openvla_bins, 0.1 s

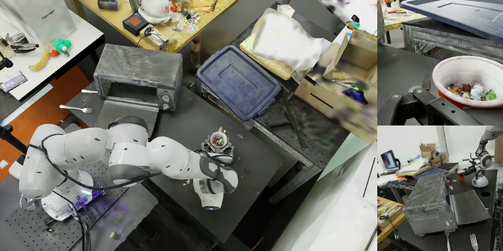R 141 55 1347, 14 -81 58, 99 13 -6, 86. Camera 1299, 0 -45 -89

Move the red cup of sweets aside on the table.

128 128 128 128 128 128 246
